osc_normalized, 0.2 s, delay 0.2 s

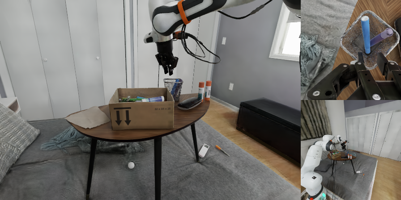R 751 68 157, 17 -31 -94, -98 -15 -12, 29. Camera 44 593 300, 82 -48 -32, -51 -86 -1

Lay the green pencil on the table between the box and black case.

[-0.069, 0.131, 0.003, 0.099, -0.018, -0.124, 0.34]
